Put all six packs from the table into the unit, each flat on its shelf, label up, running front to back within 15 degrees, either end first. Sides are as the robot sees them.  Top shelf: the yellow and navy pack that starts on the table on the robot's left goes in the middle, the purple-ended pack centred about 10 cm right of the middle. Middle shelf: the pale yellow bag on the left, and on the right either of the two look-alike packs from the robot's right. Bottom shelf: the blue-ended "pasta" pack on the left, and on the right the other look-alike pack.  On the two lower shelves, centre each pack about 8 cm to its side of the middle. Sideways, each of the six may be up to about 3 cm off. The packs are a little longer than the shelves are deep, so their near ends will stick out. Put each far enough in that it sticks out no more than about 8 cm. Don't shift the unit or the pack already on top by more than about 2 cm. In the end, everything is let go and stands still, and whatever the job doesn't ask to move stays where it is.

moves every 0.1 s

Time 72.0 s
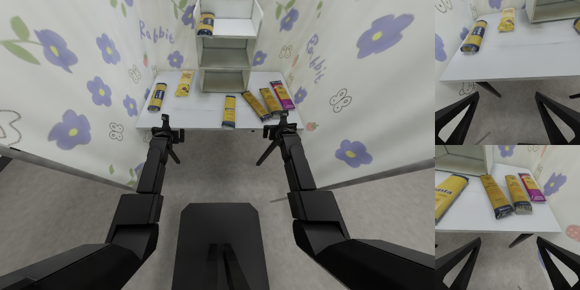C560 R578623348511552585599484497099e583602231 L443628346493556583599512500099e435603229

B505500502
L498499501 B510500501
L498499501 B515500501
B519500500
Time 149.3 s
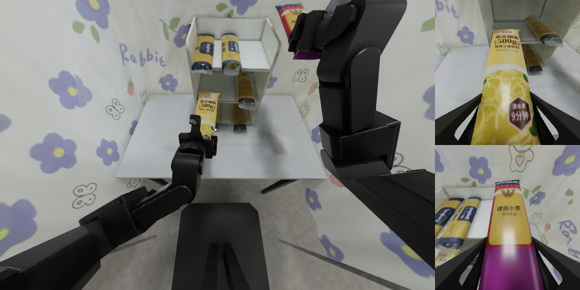C560 R559533359504542591600500496074e599570282 L488591316510550586599500489074e421595248

R471495514 L512499525e518503515
R472500514498499500490 L507504526
R471506516497500499490 L506507531499498501490
R464505519497500499490 L507504540500496502490
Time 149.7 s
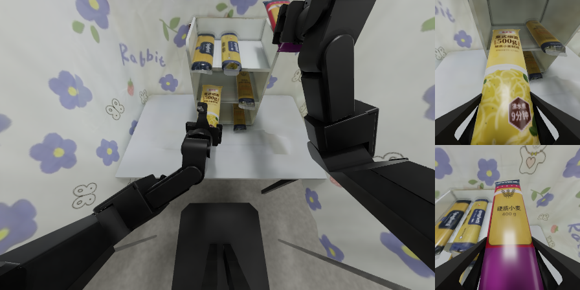C560 R548532363502543590600501497074e590568289 L491591327508550586600500491074e426595256

R469504514 L507501528
R478510513e486495510 L506505527
R485516515497502499490e489497507 L505509531499499501490
R482519518496501498490 L504507540499497501490
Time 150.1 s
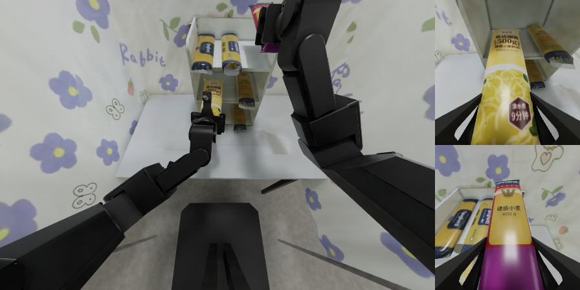C560 R541538369500544590600501500074e586571295 L495595341506550587600500493074e433597264

R486515514497501499490 L502504529499497501490
R489521512497501499490 L502506528
R496529514497501499490 L502510531
R497535513495501499490 L500510532
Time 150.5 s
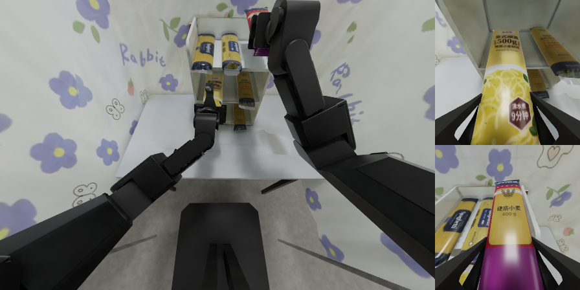C560 R538544373500544590600501500074e584572295 L496596352505550587600500494074e436594270

R497540512493501499490 L499508529
R496534511495501499490 L499510525498499501490
R495528509496501500490 L500511522497499501490
R495520506496500500490 L500507514
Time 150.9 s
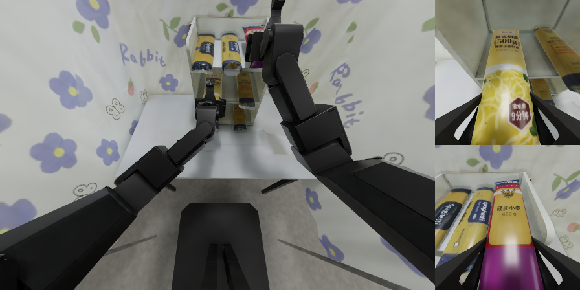C560 R539553376501549587600501499074e583575293 L496598361504551586600500495074e439592274

R496519505496500499490e499500500 L500506511
R497516506497500499490 L502507510498500500490
R498517506497501498490 L501508511497500501490
R500515506497501499490 L500506510
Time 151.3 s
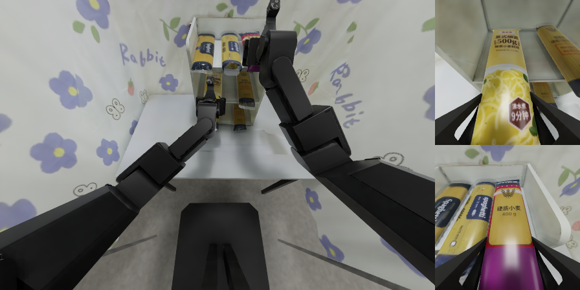C560 R537557377500551586600501499074e583576292 L496599365504552585600501495074e440591276

R499515505497501499490 L500505509498499500490
R500516504497501499490 L501506508
R500516505497501499490 L502506508
R500516504496501499490 L502505508498500501490
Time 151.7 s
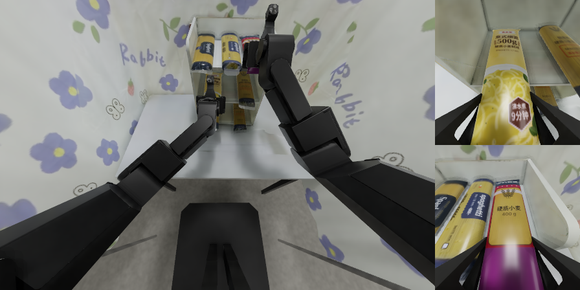C560 R538560378500552586600501499074e583576292 L496600367503553585600500496074e441591277

R500512504497501499490 L501505505
R499509502 L501503503
R499508502 L501504501
R499508502 L501504500
R499508502 L501504500
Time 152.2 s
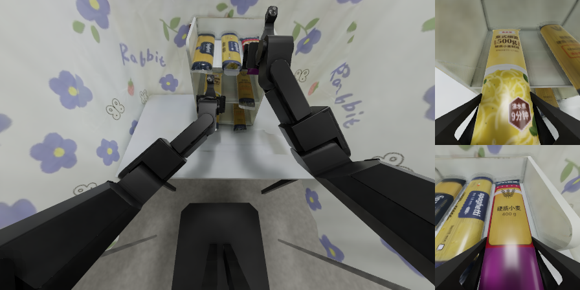C560 R538561379501553585600501499074e583576292 L496601368503554584600501496074e441590278

R499508502 L501503500
R498506501 L502503500
R497505500 L501503500
R497504500 L501503500
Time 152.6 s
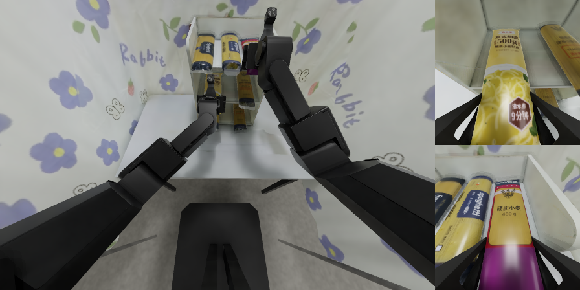C560 R538561379501553585600501498074e582576292 L496601368503554584600501496074e441590278

R498504500 L500503500
R499504500 L500503500
R500503500 L500503499
R500503500 L500503499
R500502500 L500503499
R501502500 L500502499
L500502499
L500502499
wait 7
R501501500500500500514 L499501500500500500514
R501500500500500500511 L500501500500500500511
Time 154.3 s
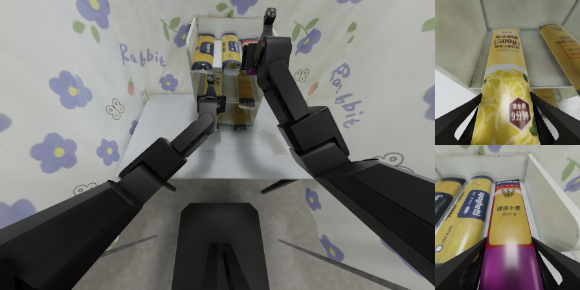C560 R537562379501553585600501498078e582576292 L496600369503554584600501496078e441590279

R500500500500500500510 L500501500500500500510
L500502499
L500502499
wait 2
R500494498 L500500497504500500500
R500489496 L500501494508500500500
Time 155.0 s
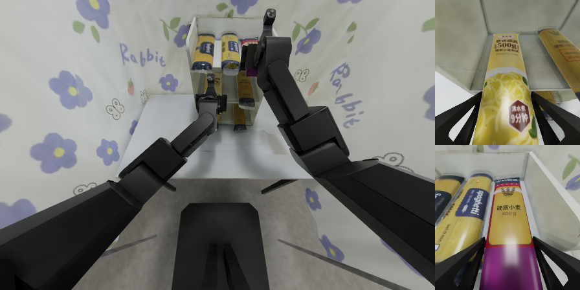C560 R538563379501555584600500498082e582576292 L496599369503549587600501496083e441591278

R499483495502500500500 L499504490511500499500
R498476495504499500500 L500506488512501499500
R497473491506499500500 L499505501507500500500
R498475489507499500500 L498503516
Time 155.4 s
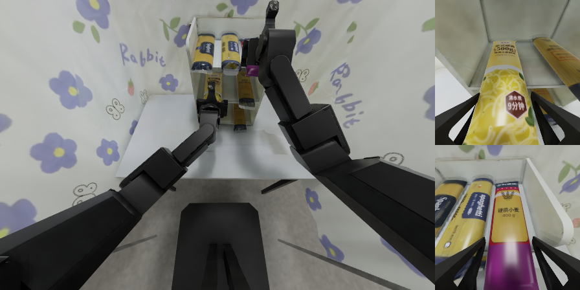C560 R537557377501553585600501498082e582575293 L497600367505538593600501495083e442594273

R498478485508499500500 L497503526
R499480482509499499500 L497499530
R498484480508498499500 L497500519
R498489479507499500500 L497501509
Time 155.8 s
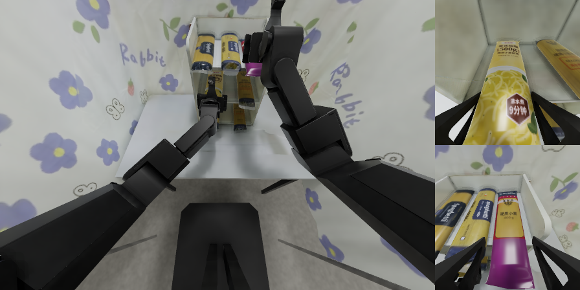C560 R537551372502545589600500498082e584576292 L497600375504537593600501495083e443592277

R499491478505499500500 L497502490
R497493477503498500500e508502495 L497502476
R499494477e509501495 L499498464
R499495477 L500501458
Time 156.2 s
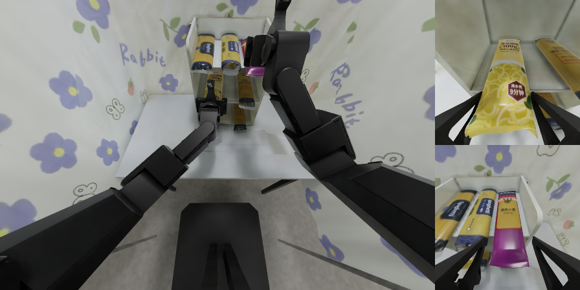C560 R538550365502543590600501498082e586577290 L496600367502538592600501497083e442594273

R498496479 L500499465
R497496479 L500497466
R498495480 L499497465
R499496481 L499500465
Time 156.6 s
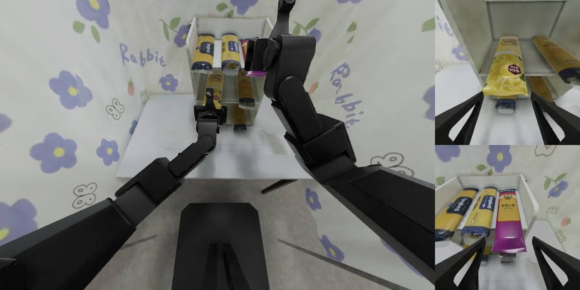C560 R537549358501543590600501498082e586579288 L496599354503538593600501497083e438597266

R499497487 L500501478
R500497488 L500500483
R500497488e496508494 L498499484
R499497488e495509493 L499502481
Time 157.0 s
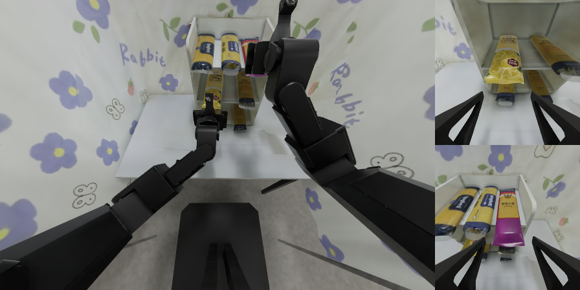C560 R538549355502543590600499498082e587580287 L496598348503537593600500497083e437599262

R499498489 L499503483
R496495491 L499502486
R497494491 L498502488
R497496492 L498502489
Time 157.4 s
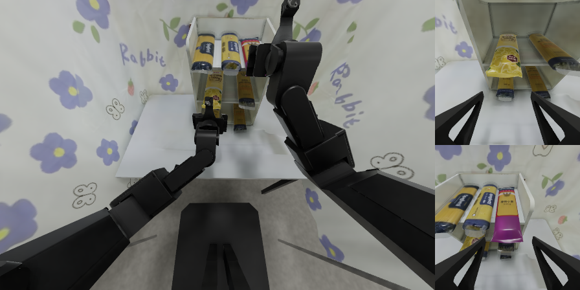C560 R538549353502543590600499498082e586581286 L496598344503537593600500496083e436600260

R497496492e491509495 L498502489
R497496492e489510494 L499502489
R496497492 L499502491
R498496494 L499502494
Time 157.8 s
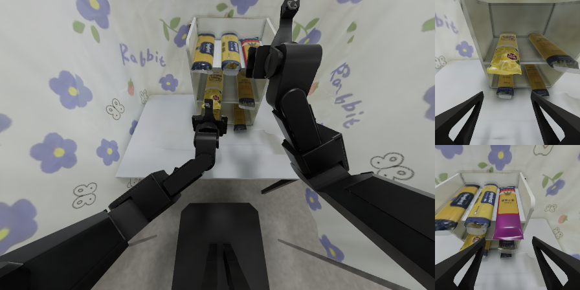C560 R537550352502543590600499499082e584584284 L496598342504537593600500496083e436600258

R499495496 L498502496
R499495496 L498503497
R499495496 L498503497
R499495496 L499503497
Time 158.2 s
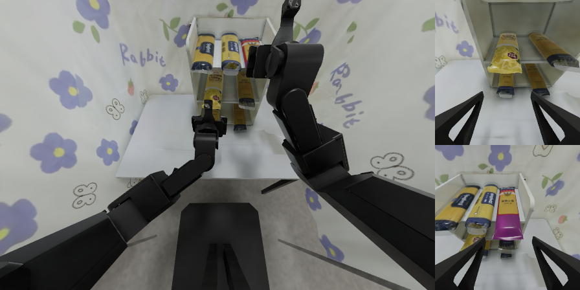C560 R537549351501542591600500499082e584584284 L495598341503538593600501496083e435601258

R499497497 L500501498
R499499498
hold
hold
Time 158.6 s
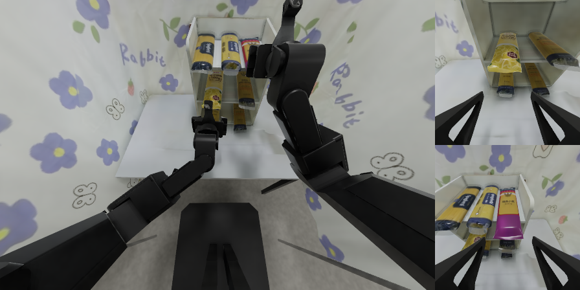C560 R537548351501542591600500499082e584584284 L495598341504538593600501496083e435601258

hold
hold
hold
hold
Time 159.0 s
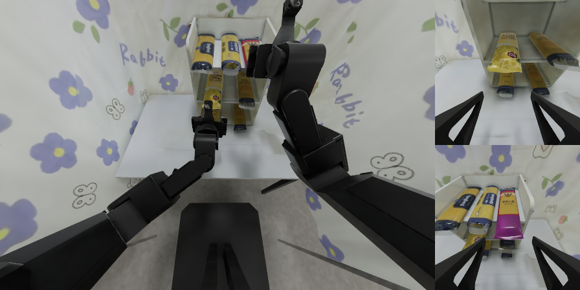C560 R537548351501542591600500499082e584584284 L495598341504538593600501496083e435601258

hold
hold
hold
hold
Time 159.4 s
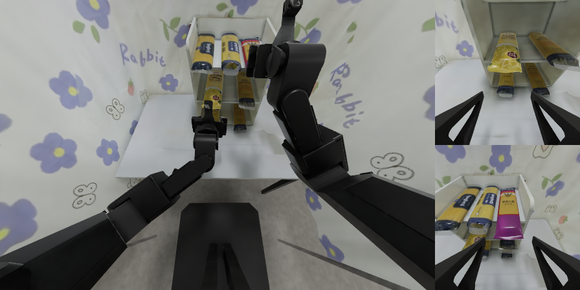C560 R537548351501542591600500499082e584584284 L495598341504538593600501496083e435601258

hold
hold
hold
hold
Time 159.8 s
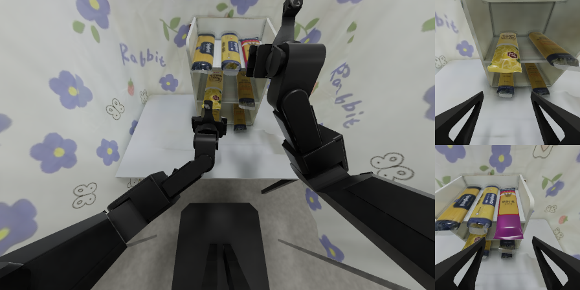C560 R537548351501542591600500499082e584584284 L495598341504538593600501496083e435601258

done
